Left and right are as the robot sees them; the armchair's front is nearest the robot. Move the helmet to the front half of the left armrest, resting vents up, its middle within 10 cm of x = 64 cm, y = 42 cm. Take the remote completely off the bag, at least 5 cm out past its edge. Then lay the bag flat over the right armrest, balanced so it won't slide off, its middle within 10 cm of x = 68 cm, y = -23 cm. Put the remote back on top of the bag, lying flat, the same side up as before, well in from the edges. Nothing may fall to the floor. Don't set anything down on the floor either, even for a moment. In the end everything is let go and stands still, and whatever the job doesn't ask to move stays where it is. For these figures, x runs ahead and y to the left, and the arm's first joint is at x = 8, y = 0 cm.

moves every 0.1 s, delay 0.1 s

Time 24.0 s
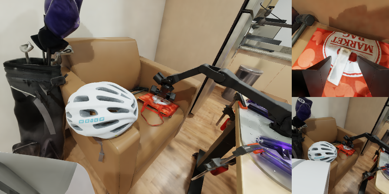C536 R546628432502586551596513475054

R498504502500496499500
R499503502500497499500
R500504502499497498500
R500504503499496498500
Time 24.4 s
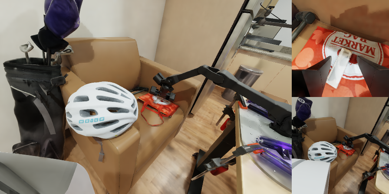C536 R546630433501586551597511479054

R499503503500496498500
R499504502
R500504501
R500505500
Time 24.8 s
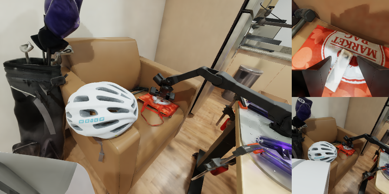C536 R546631434501586551598509483054

R500505501
R500505501500499499500
R501504501
R500504500
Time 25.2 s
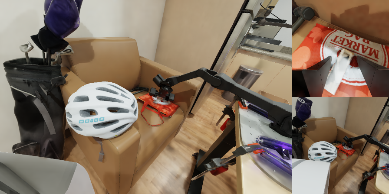C536 R546633434501586551598508483054

R500505500
R500505500
R500504500
R500505500
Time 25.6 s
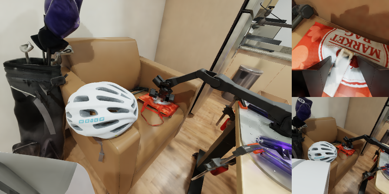C536 R546635434501586551598508484054

R500505500
R500500500
R500500500
hold
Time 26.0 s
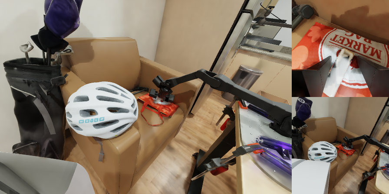C536 R546635434501586552598508484054

hold
R501502499500500500464
R501502499500500500464
R500501500500500500478
R499502499499500500492
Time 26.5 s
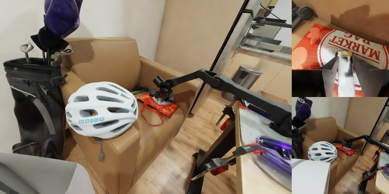C536 R547635435502585552598509483026

R499501499500500500493
R499500499500500500493
R501502499
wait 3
R500478494
R500456489
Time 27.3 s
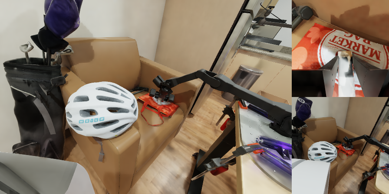C536 R546635435502585552598508483026

R501466493
R499484501
R502499502
R501499502
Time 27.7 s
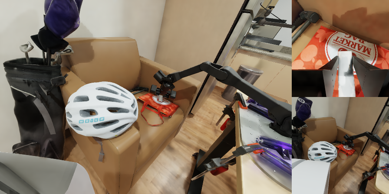C536 R546625431501586551598508484026

R500497502
R500497503
R499497502
hold
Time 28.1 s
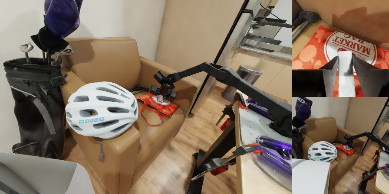C536 R546625431501586551598508484026

hold
hold
R495501495500497500490
R481504482499489499490
R462507465499478499490
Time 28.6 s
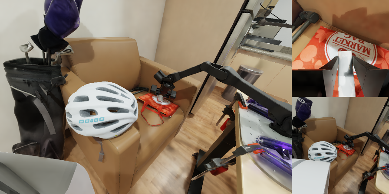C536 R545625430500586551599508486026

R446510445500468499490
R438512429501461499490
R437511417502456498490
R442510409503454498490
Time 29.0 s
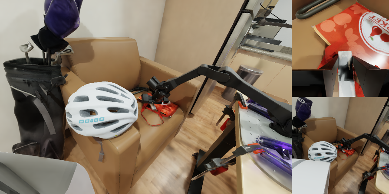C536 R524629407479586546595507531026

R449507406504455500490
R460507409505458501490
R472505420505463501490
R482503438504472501490
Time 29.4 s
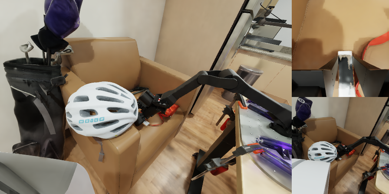C536 R505632370455584530559504580026

R490501462503483501490
R496500484501493501490
R499499498
hold
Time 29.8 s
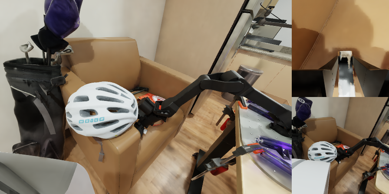C536 R502633357448583522541502591026

hold
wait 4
R500502500
R500504500
R499504500
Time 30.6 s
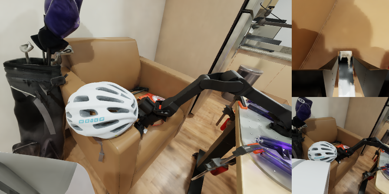C536 R502633357448582522541502591026

R500506500
R500504500
R500504500
R500505500
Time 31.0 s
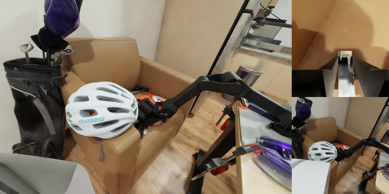C536 R502635357448582522541502591026

R500505500
R500505500
R500504500
R500505500
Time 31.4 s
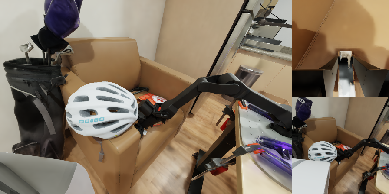C536 R502636357448583522541502591026

R500505500
R500505499
R500504500
R500505500
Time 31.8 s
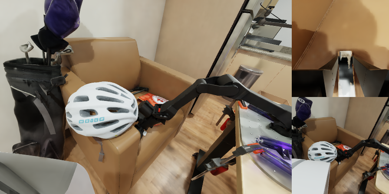C536 R502638357448582522541502591026

R500506500
R501507500
R500500500
R500500500
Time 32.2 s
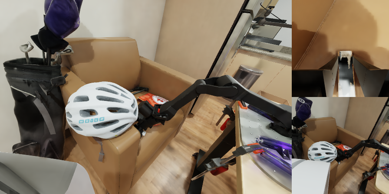C536 R501638357447582522541502591026

R502503500
R501502500
R501502499
R501502500500500500521
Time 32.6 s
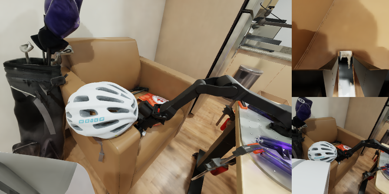C536 R501638357447582522541502591026

R501501500500500501521
R501501499500500500515
R502500501
R503489502
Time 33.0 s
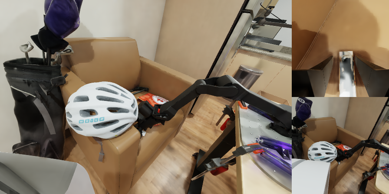C536 R500638357446582521540503591046

R503477502
R511461507500500500540
R518451510500500501540
R514469508500500501526
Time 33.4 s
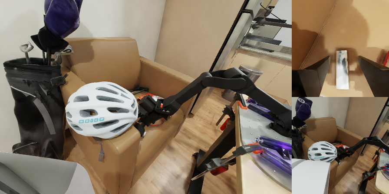C536 R504628359448582522541502591070

R504489502
R498499497
R499499498
hold
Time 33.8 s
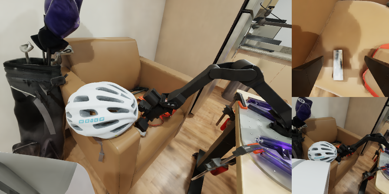C536 R506623360447582522541502591086

hold
R500499501501499500500
R502500503502498499500
R506501507504496498500
R510503511505494498500
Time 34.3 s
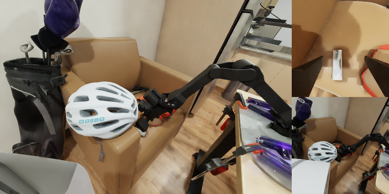C536 R507623360447582522540501592086

R514505514506492497500
R516505516507491496500
R520506518509489495500
R523507519510488494500
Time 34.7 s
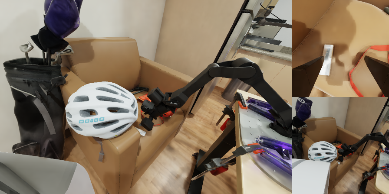C536 R513625366449583523528491595086

R525507519511487494500
R527507520511486493500
R529507520512484493500
R531507520512484493500
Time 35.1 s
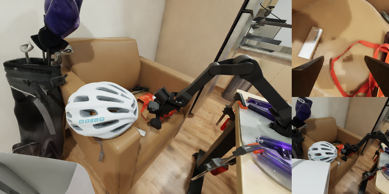C536 R521627373451583526511477597086

R533507519512483492500
R533506518512483492500
R533505516512483492500
R534505514512484492500
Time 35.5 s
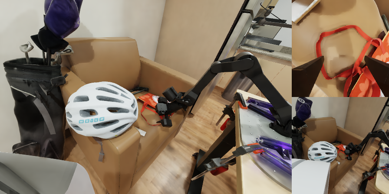C536 R534630381453584528486461591086

R533504513511484492500
R532503511510484492500
R531503509510484492500
R530502508510485493500
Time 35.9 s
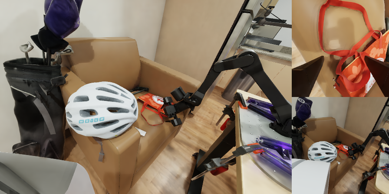C536 R549631386456584530459451577086

R528502506509487493500
R525501505508488494500
R521501503506489494500
R517500502505491495500
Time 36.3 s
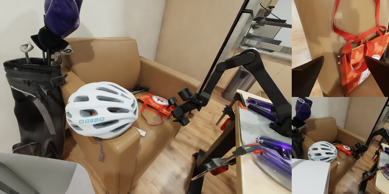C536 R559632389457584532442447562086

R514500502504493496500
R511501501503495497500
R506500501502497499500
R503500500
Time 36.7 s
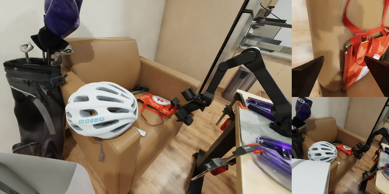C536 R565632389458585533434447553086

hold
hold
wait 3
R500506501
R500512502500499499500
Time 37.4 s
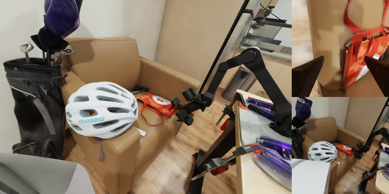C536 R565632389458585533433447552086

R499514502
R499513502
R501514500501500501500
R502513500
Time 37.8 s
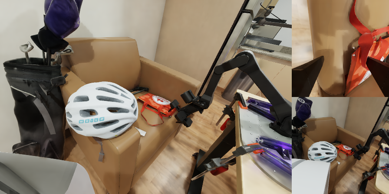C536 R565637389458585532433447552086

R505510496502500502500
R508508494503500503500
R511509490503500504500
R511509490503500504500
